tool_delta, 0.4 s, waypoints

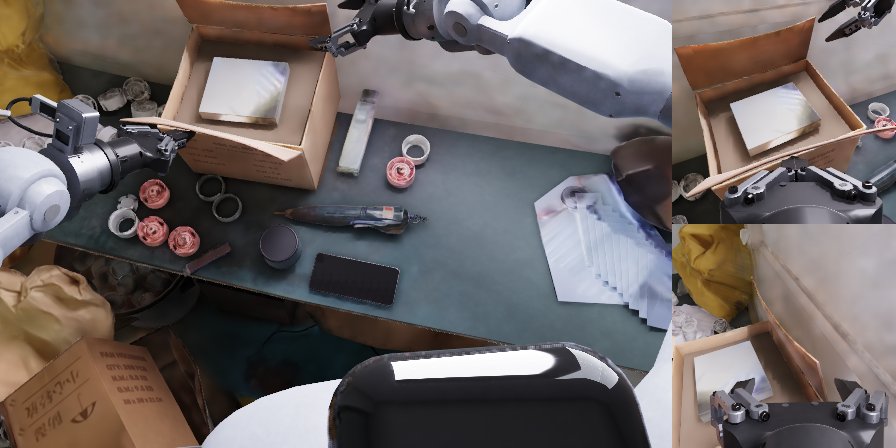R -17 683 639, -69 58 44, 54 -1 84, 89. L -224 720 454, 44 62 64, 84 -3 -55, 0. Camera 989, 0 92 39, 100 0 0

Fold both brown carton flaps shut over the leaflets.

R516476527500500500501 L557464566501501501500
